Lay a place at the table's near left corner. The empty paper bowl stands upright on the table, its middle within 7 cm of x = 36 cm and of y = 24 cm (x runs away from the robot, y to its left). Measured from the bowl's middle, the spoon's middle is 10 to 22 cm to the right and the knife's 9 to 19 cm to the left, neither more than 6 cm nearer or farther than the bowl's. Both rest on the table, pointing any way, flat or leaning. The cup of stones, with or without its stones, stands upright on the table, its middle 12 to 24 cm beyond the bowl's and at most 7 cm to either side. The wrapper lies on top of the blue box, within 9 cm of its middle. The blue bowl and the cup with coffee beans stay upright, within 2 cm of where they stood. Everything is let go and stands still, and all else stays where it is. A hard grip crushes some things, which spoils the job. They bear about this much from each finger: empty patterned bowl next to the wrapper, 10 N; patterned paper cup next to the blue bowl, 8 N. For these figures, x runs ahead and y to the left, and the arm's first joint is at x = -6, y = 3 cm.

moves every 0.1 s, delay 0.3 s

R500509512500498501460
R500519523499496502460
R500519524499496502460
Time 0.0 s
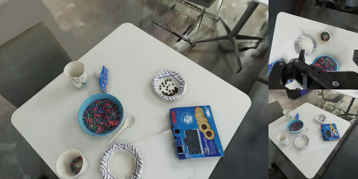C563 R437566269516594471413527540089e371502182

R501525532499495503460
R501526537500494504461
R502528542500493505471
R501522537500494504481
R501523538500494505491
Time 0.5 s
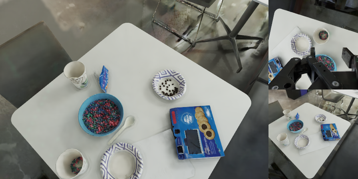C563 R437572274515594470411526537050e374502186

R500524540500494505500
R500526544500493505500
R500521538500494505500
R500523539500493505500
R501524540500493505500
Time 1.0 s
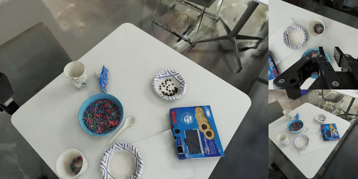C563 R437582286513594470408523531026e381501196

R502527544501492505500
R502522537501493504500
R502523538500493504500
R502524540500493504500
R503526544500492504500
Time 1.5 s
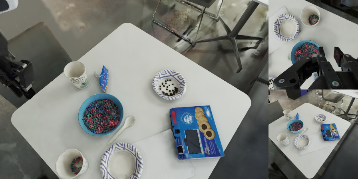C563 R437591298511595470405518524026e389502207

R503522538500493503500
R505524539500493503500
R506525540500493503500
R506527544500492503500
R506523537499493502500
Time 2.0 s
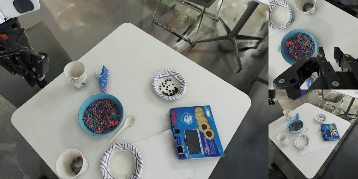C563 R436601310507595471402513518026e395505218

R506525539499492502500
R506526541500492503500
R506528544500491503500
R506523538500493502500
R506525539500493502500
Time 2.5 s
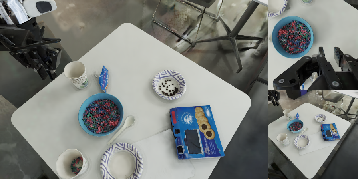C563 R437611322505595470401508511026e402512231

R505524539500493502500
R505523538500493503500
R505521535500493502500
R505516528500494502500
R505513523499495501500
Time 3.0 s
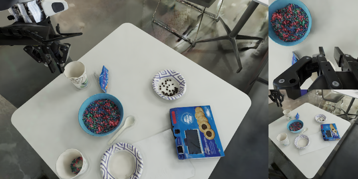C563 R437619333503595470400505504026e407519240

R505509519499496501500
R504507516499496500500
R504506513499496500500
R503505511498496500500
R503505510498496500500
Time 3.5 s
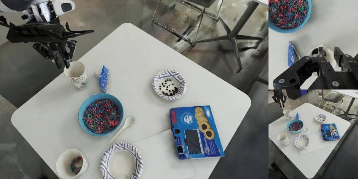C563 R438626342502596472400502500026e410527248

R503504509498497500500
R504504509499497500500
R504503506499497500500
R504501504498497499500
R503499502498498499500
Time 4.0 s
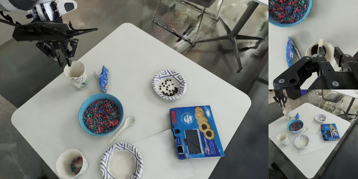C563 R438628345501596472400501498026e411530251

R503499501
R502498501
R503499500
R502499501
hold
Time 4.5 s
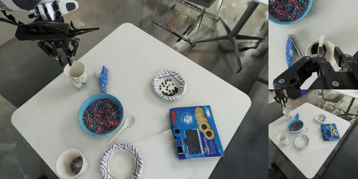C563 R438629346501596471400500497026e411532252

hold
hold
hold
hold
hold
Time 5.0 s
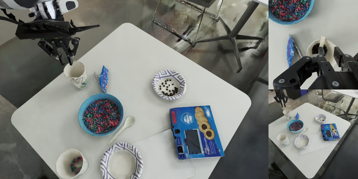C563 R439629347502595470400501496026e411533253

R501508492
R502516486
R503524481
R504528481501499500500
R505526482
R504519485
R503514488
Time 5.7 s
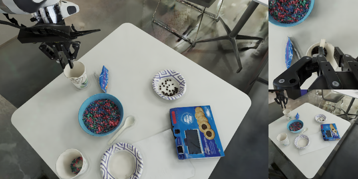C563 R439633344502595468400500495026e412533253

R503510490
R503509491503500499500
R503508491503500499500
R503507492
R502506492
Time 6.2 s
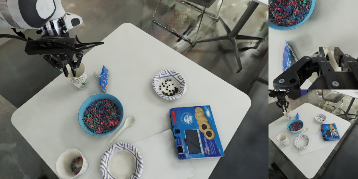C563 R439640341502595468400500495026e413533253

R502506492
R502505492
R503503493
R503501494
R503500495
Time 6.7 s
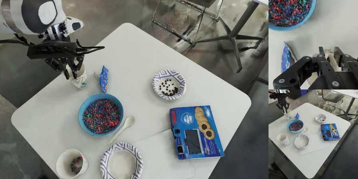C563 R439644340502595468400500494026e413533252

R502499495
R502499495
R502499493
R500499493
R499499494
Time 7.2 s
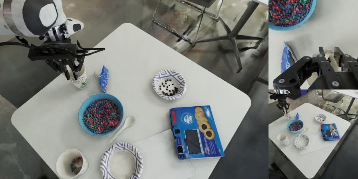C563 R440644340502595469400500494026e413533252

R498500497
R498500499
hold
R499501502
R499501502
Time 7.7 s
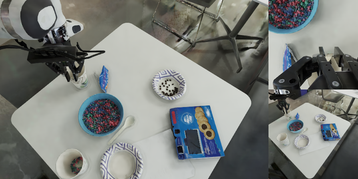C563 R440644338503595470400501494026e413531250

R499501503
R499501503
R499501503
R499501503
R499501503
R499501502
R499501502500501501474
R499501502500500501474
R499501502500500501477
R499501502500500501487
R499501502500500501490
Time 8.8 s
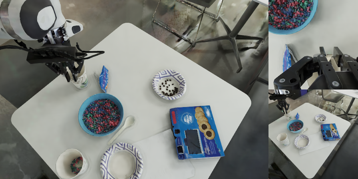C563 R440644338503595470400501495018e413530250

R499501502500500501490
R499501501500500501490
hold
hold
hold
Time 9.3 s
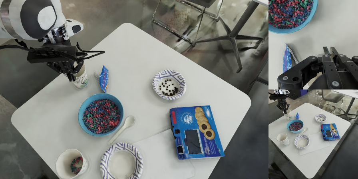C563 R440644339502596471400501495010e413531250

hold
R499493494
R499486489
R500476484
R501466480
R502449476
R502437472
R502427470
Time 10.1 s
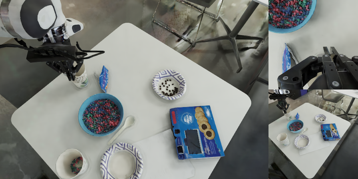C563 R440642339502596471400500496010e413530249

R501423469
R500433471
R500444473
R499465477
R499482481
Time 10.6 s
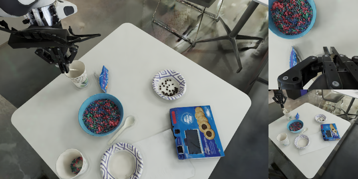C563 R441621335501596471400500496010e410522243

R499493484
R500498486
R500498487
R501496489
R501494492
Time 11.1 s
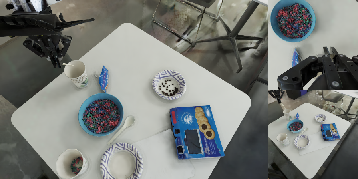C563 R441611331502596471400500496010e407517238

R500495495
R500497498
hold
R501501502
R501502502
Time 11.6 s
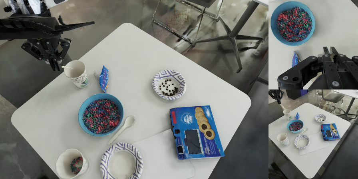C563 R441610328502596471400500495010e407516236

R502502503
R502502503
R502502503
R502502503
R502502503
R502502503
R490504500503504497490
R478507497505507494490
R464509492508512491490
R453508485510514488490
R453504481510514488490
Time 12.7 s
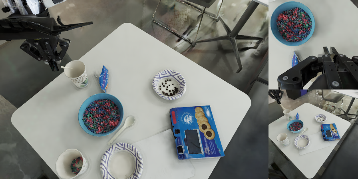C563 R440610328502596471400501496010e406515235

R453503476511514488490
R455503475512515487490
R461503476512514488490
R461506476512515488490
R461509476513515488490
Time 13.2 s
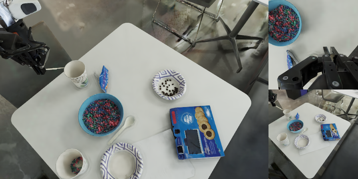C563 R425615328508598481401510511010e399509228

R467509479512514489490
R466513479513514489490
R466515480515515489490
R471513483513513490490
R470517483514514491490
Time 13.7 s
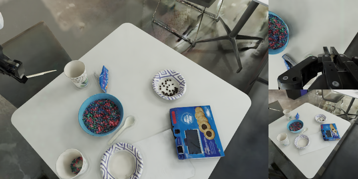C563 R408620322518598493407519531010e390504218

R471520484515515491490
R475518487514513492490
R474522487515513493490
R474525488516514493490
R477524490515513494490
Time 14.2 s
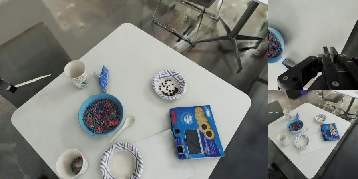C563 R398628319527596504415522547010e386503214

R476529491516513495490
R475534493516513496490
R477534495515512497490
R475538496516512498490
R474539497517513498490
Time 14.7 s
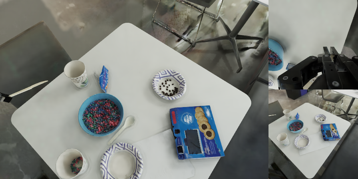C563 R390638315537592516425519563010e384504216

R476537498516512498490
R478538498514512498490
R482536500513510498490
R484533504513509498490
R489523507510507498490
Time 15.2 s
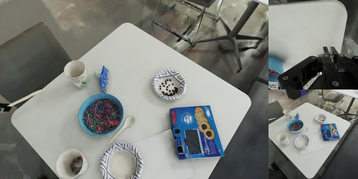C563 R382652312543586527435509576010e386507226

R494521508507505498490
R498517510505503498490
R500516510504502499490
R501515509503501499490
R501513508503501499490
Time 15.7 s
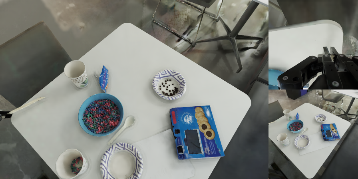C563 R377663310547583531442502581010e387513236

R500510508503501498490
R500509508503501498490
R499508508503501498490
R500509508503501498490
R500506507503500498490
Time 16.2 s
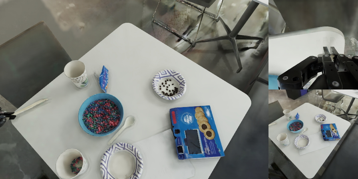C563 R377668310547583531443501582010e388516241

R500504507503500498516
R500501507503500499516
R501499507503501499516
R501498507503501499507
R501498507503501499500
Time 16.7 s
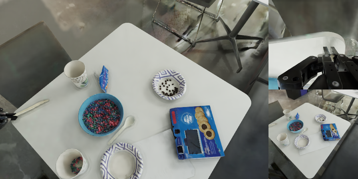C563 R377671310547583531443501582014e388518244

R500499506
R500499504
hold
hold
hold
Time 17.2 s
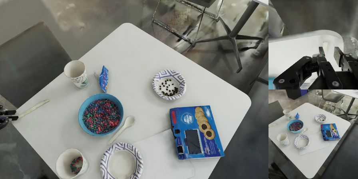C563 R377671312547582533443500582026e387518244

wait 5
R500486499
R500472499
R509453494496499502500
R518438488492498506500
R530439481489497510500
R540445477487497512500
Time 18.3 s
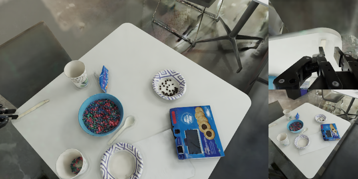C563 R377669313548581533444500583026e387517242

R540458474488497511500
R539466473488496512500
R538470473487496513500
R534473475488496512500
R537474477489496513540
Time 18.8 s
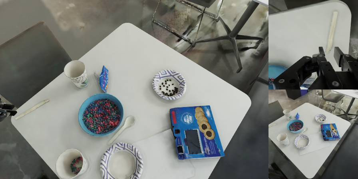C563 R387653310538590521443505582026e388507225

R539475477489495514540
R536478479491496513540
R540481478490496512540
R541483476488496512540
R536485478489496512532
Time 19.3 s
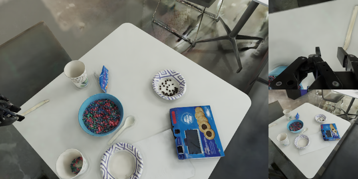C563 R400646303521597506440509579043e387503214

R538486481489496513522
R539488482488496515512
R536490484489497514500
R537494485489497515500
R537498486488497517500
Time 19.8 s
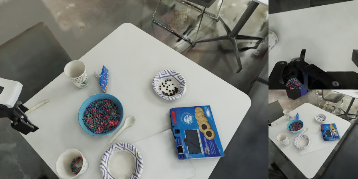C563 R415641296508599492436511576087e389502210

R534501488489497517500
R537501489489497518500
R538501489489498518500
R535501491490498517500
R536502492490498518500
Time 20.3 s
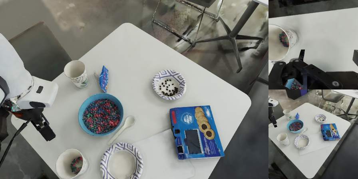C563 R430639288493597477432513572089e395504214

R537502492489498519500
R532502494490498518500
R534509495490499520500
R533515495489499521500
R526515498491499518500
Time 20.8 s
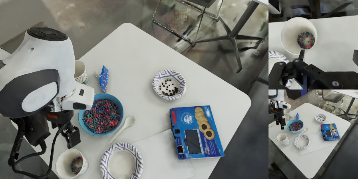C563 R445639281478590461428512568089e406509223

R521521501492499517500
R516522502493499516500
R513521503494499515500
R512519503495499514500
R509513504497499511500
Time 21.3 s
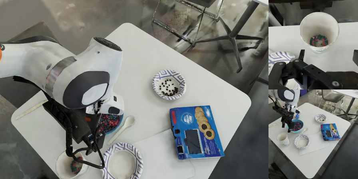C563 R455644276463578449425508566089e419520234

R507510504499500509500
R505508504499500508500
R503506504500500508500
R503506503500500508500
R503507503500500507500
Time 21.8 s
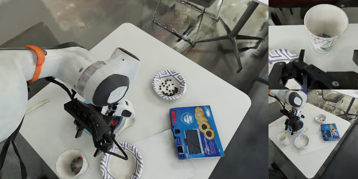C563 R459651275456569443424505565089e427531241

R503507502500500507500
R502506502500500507500
R502503502501500506500
R501501503501500505500
R501499503502500504500
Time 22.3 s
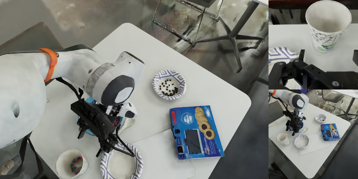C563 R460654275453565441424504565089e430536243

R500497503502500504500
R500497502502500504500
R500497502502500504500
R499498502502501503500
R499500502502501503500
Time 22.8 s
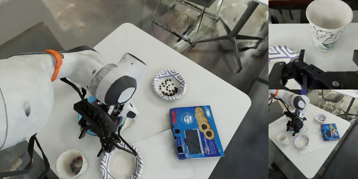C563 R460655275452564440423504564089e431538244

R497500502502501502500
R496500503
R496500503
R497500502
hold
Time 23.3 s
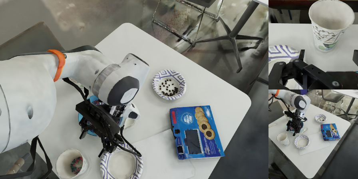C563 R461655275451564440423501564089e432538244

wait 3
R493508492
R486516484
R479522476
R475524471
R474518471
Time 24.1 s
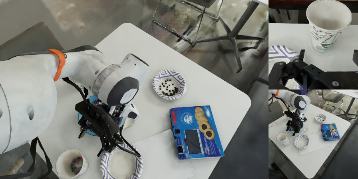C563 R459656275450563441423499564089e432538244

R476511472
R478505474
R479502475501501497500
R485499481501501497491
R490497488501501497491
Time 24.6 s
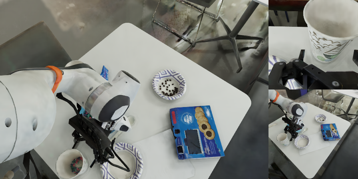C563 R451665266449562440423499564089e432537243

R495496493502501497494
R497496496502501497500
R498496497502501497500
R498497498501501497500
R498497498
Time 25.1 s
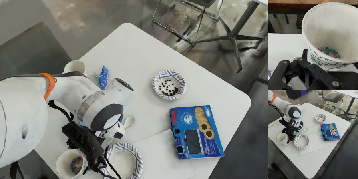C563 R448665262449561440423499564080e430534241

R498498499
R499499499
hold
R500490500
R501480501
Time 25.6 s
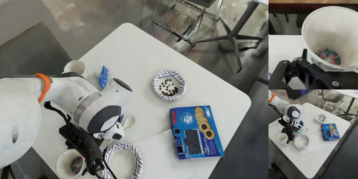C563 R447664261450563441424500565080e429531240

R501470501
R500461500
R498451499
R498444498
R497445498
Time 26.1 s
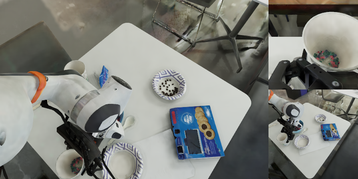C563 R448660262450565442424500565080e427529238

R498449498
R497465498
R497480498
R497491497
R498497497498499503500
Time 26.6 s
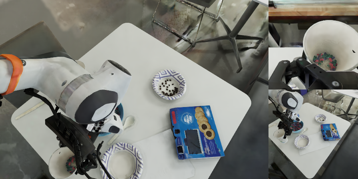C563 R448643262451565442424501565080e422521233

R498498498498499503500
R500498500
R501499501
R503500502
R503500503
